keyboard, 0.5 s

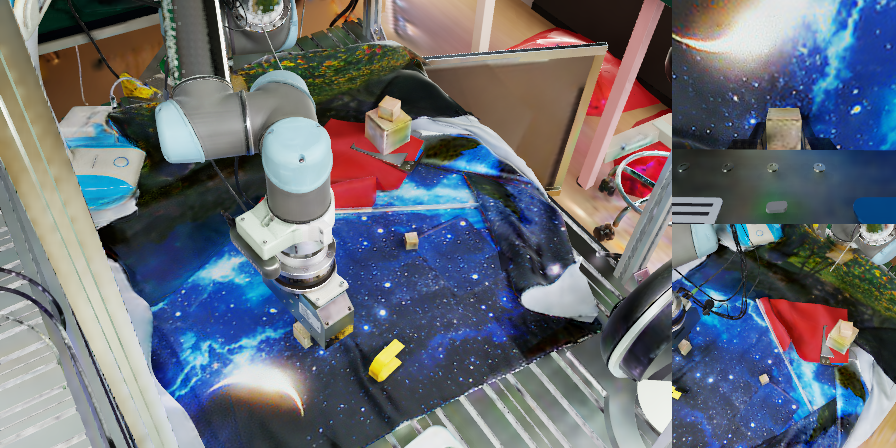R -43 907 594, 0 100 0, -62 0 78, 30. Camera 930, 0 75 66, 100 0 0

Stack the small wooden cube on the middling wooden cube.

> d20 r56 w60 x30
